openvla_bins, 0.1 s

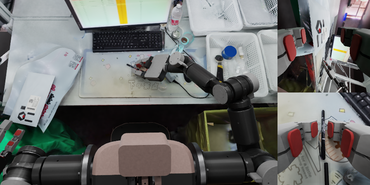R -19 -151 1178, -60 -10 79, 46 -86 24, 30. L -636 176 984, 24 -80 54, -2 -56 -83, 94. Camera 1121, 0 -26 -97

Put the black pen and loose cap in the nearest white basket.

128 128 128 128 128 128 51 128 128 128 128 128 128 236
